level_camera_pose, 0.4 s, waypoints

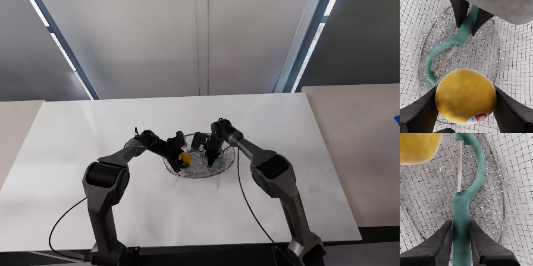R 21 888 479, -18 98 1, 22 3 98, 20. L -87 870 456, 57 82 6, 27 -12 -96, 59. Camera 923, -2 83 56, 100 2 0
R505722370482598501522503598020 L478718364557582506527488404059

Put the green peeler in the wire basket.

R505722372480598502521503598000 L477719363557582504528486405019
